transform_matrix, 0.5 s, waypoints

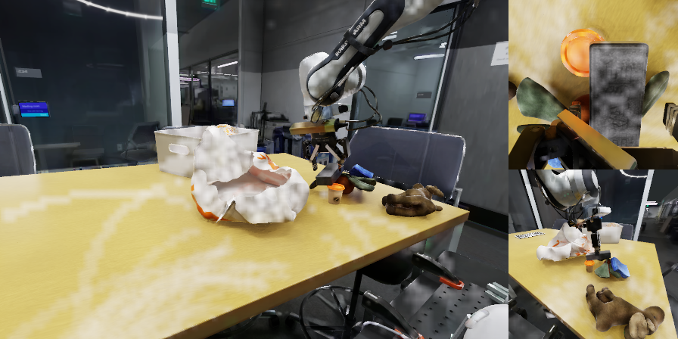R 522 -118 90, -11 -23 -97, 94 29 -18, 78. Camera 29 545 296, 78 -57 -26, -59 -81 4
matrix: -0.326 0.938 -0.113 0.522 0.927 0.295 -0.230 -0.118 -0.183 -0.180 -0.967 0.090; gripper: 0.078

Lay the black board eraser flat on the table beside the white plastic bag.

matrix: -0.325 0.939 -0.114 0.516 0.927 0.293 -0.233 -0.123 -0.185 -0.181 -0.966 0.077; gripper: 0.035
